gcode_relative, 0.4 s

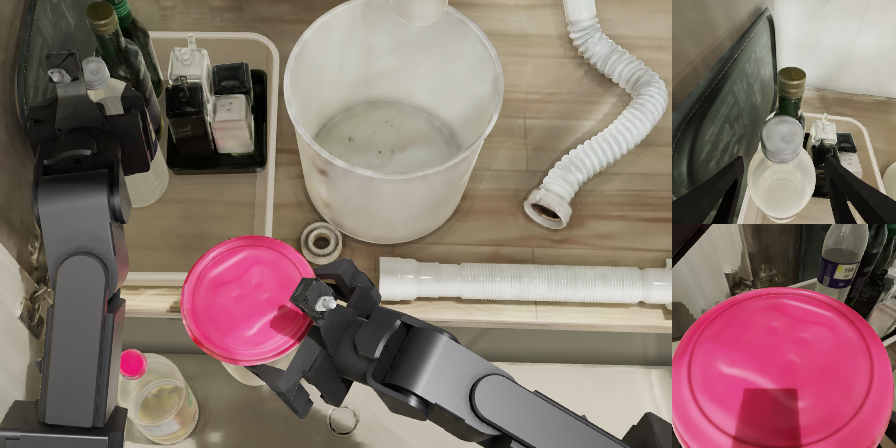R 393 88 376, 40 81 -43, 89 -45 -2, 99. L 596 275 455, 90 14 -41, 15 -99 1, 61. Camera 107 22 1234, 42 1 -91, 3 -100 0

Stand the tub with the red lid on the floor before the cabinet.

T1 G91 G1 X-28.7 Y-19.7 Z-30.0 A-0.2 B0.0 C8.2 S74.4
T2 G91 G1 X15.8 Y2.3 Z-6.5 A0.0 B0.1 C0.0 S61.7
